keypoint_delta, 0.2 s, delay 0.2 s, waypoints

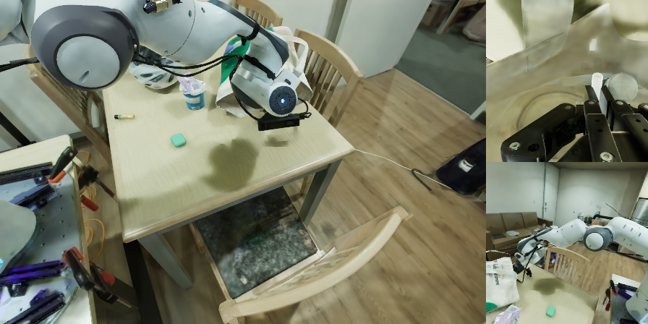R 98 540 760, -1 55 83, -99 12 -9, 9. Camera 590, 0 78 63, 100 0 0

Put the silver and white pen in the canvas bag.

R506491498523497502484502500
